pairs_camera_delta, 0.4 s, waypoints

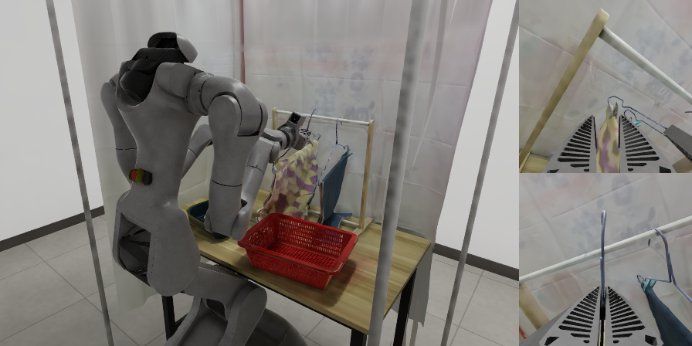R 190 -159 1448, 49 -19 85, 80 50 -35, 5. L 129 -144 1539, 81 -1 59, 56 -31 -77, 40. Camera 734, 0 -94 -34

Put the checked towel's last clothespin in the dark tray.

R: position x=-2 y=+2 z=-7 rotation rx=+2.2 ry=-1.0 rz=+2.8 grip=-5 | L: position x=+22 y=-12 z=+2 rotation rx=-0.1 ry=+0.2 rz=-2.7 grip=+1
